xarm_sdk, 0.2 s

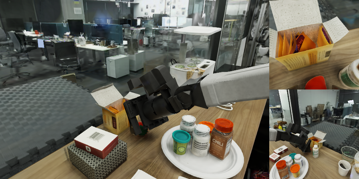R 632 -3 27, 77 -23 -60, -28 -96 1, 72. Camera 341 381 374, 59 -71 -39, -77 -63 -1
arm.set_servo_cartesian([632.0, -3.2, 27.3, 179.3, -53.2, -15.5])
arm.set_gripper_position(823)

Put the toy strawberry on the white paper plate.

arm.set_servo_cartesian([631.5, -2.0, 27.1, 179.7, -52.9, -15.6])
arm.set_gripper_position(780)
